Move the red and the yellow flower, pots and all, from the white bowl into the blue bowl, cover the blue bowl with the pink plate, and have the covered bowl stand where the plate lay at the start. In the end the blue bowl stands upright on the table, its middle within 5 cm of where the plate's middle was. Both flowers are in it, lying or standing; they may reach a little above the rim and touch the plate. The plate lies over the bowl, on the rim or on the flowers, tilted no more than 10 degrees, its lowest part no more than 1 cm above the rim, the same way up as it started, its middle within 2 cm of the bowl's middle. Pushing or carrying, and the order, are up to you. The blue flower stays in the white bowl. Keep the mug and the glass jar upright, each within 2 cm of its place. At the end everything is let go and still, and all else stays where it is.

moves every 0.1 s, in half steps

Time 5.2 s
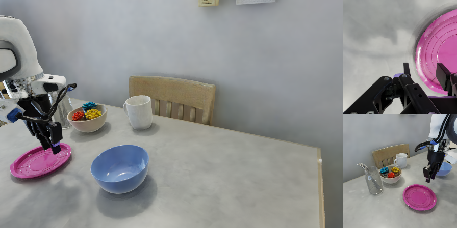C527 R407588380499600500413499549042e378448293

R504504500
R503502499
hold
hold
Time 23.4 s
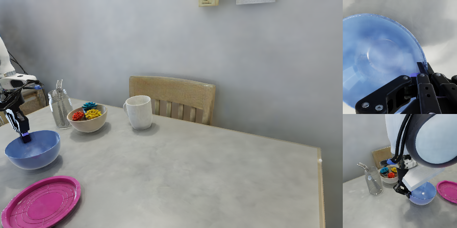C527 R373592401505599491422510562004e365461307

R514504503502504490497
R514500503502504490497
R514498503502504490497
R514498503502504490497
R514498503502504490497
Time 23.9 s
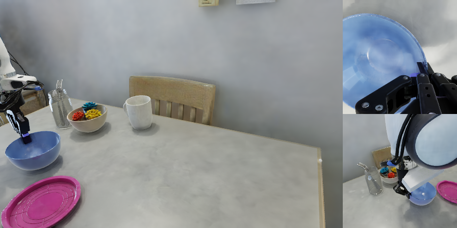C527 R373592401506599491423510563004e365461308

R514498503501502492497
R512498502502502494497
R510498502
R506500500
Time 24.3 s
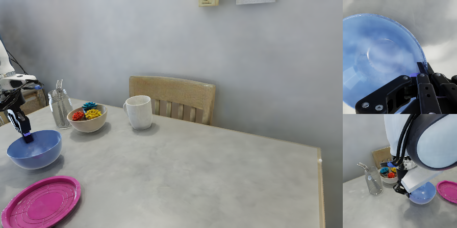C527 R375592402509599492424512564004e364461308

hold
hold
hold
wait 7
R499500497500500500531
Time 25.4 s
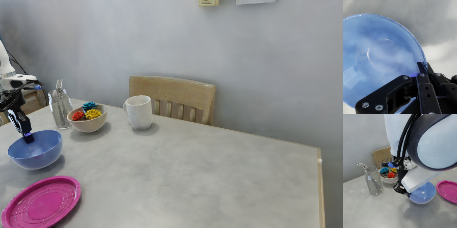C527 R375592402509599492424512564005e364461308

R499498497500500500531
R499498497500500500528
R499498497500500500519
R501498498500500500509
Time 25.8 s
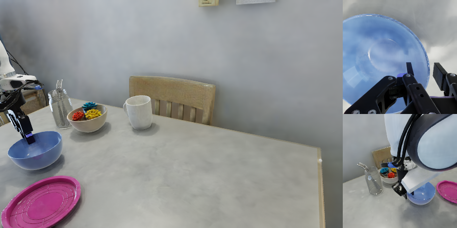C527 R375592402509599492424512564034e364461308

hold
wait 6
R506452507
R512408513
R529402532503506503509
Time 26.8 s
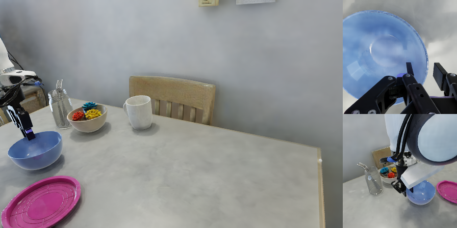C527 R375589403509599494424511564034e364460307

R543410546504512508509
R553434558504516512507
R556466566504518517508
R558488573506518517508
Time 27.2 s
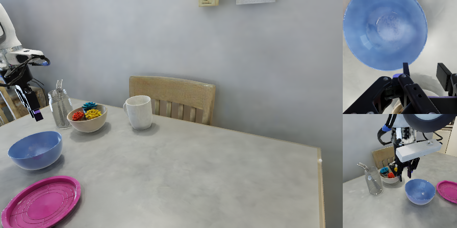C527 R385574410507600499430506571047e368457304

R555502582506518519508
R534514568503512516500
R533516572503510516509
R535514577504512517509
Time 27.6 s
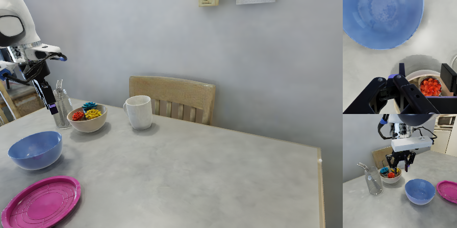C527 R393573419503600503436499577057e372462308

R537510582506514519506
R533510572504510517500
R529512566503508516508
R521514559503506516509
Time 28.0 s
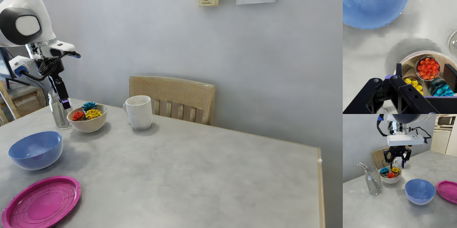C527 R400573427500600507442494581065e375468312

R514514554503506516507
R511514549503504516500
R507514543501504515500
R505512538501504515500
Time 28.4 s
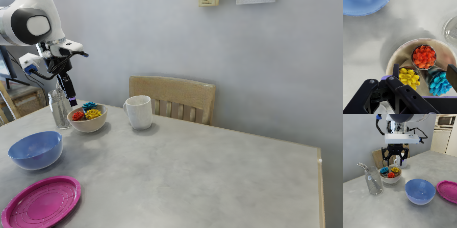C527 R404573432498600510445491583068e378473315

R503512533501502513500
R500512530500502513500
R498514527500502513500
R498514527500502513500
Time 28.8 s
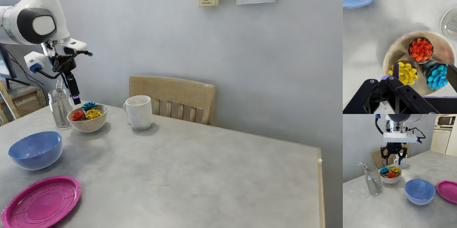C527 R406572435497599511446489584068e379476316

R496514522500502513500
R494514517500502513500
R489514513498500512500
R488514510498500512500
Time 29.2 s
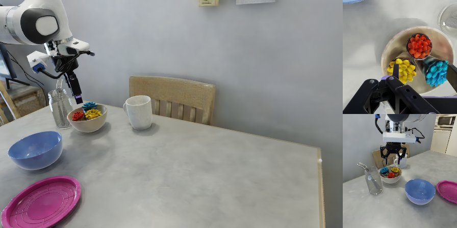C527 R407572437496599512447488584068e380478317

R486514510498500512500
R486514508498500512500
R492510510499500508500
R496504509
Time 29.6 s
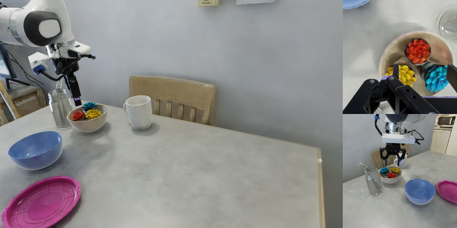C527 R406574437492599510449487585068e380480318

R499498508
R498494506
R499494502
hold
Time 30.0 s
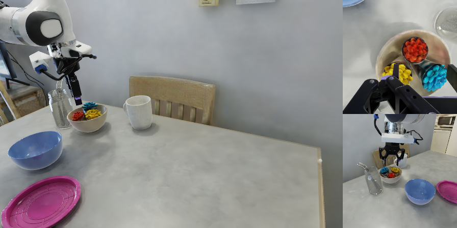C527 R406574438492599511448486584068e381481318

hold
R500502496
R500502496
R500502496
R500502496
R500502496
R500502496
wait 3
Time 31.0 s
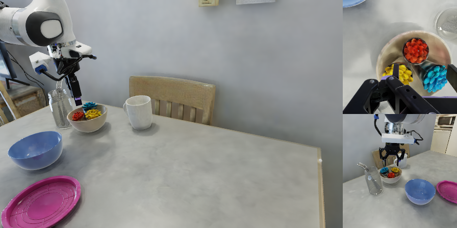C527 R405574438491599510448487584068e381481318

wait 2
R500496500
R496526500500498500500
R491554501
R488576504502496501500
R489574511
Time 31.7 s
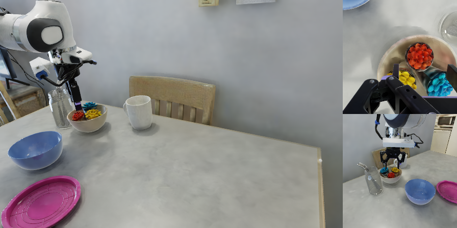C527 R404580436491599509447487584068e381482319

R493570514
R494558515
R496548518
R497540518
